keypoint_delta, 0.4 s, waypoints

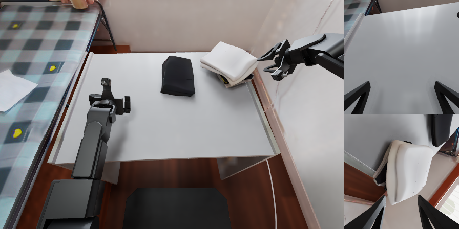R 359 419 473, -44 76 48, -68 -63 38, 49. L -241 518 382, -9 54 84, 99 13 2, 99. Base. Camera 572, 0 86 50, 100 0 0

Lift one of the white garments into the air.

R503498502504502499498497503 L500500500
